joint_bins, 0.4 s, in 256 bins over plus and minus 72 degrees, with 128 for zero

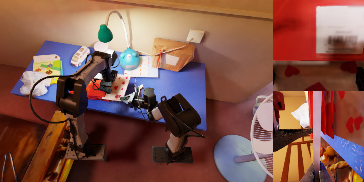R joints 28 102 26 56 -43 78, 277 50 95, 28 92 -26, -9 -24 -97, 5. L joints -16 116 94 -70 1 -96, 364 125 89, -2 -1 -100, 98 -19 -2, 94. Camera -86 -49 865, 48 2 -88, 3 -100 -1

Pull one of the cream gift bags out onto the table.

114 113 124 107 115 117 0 128 128 128 128 128 128 255
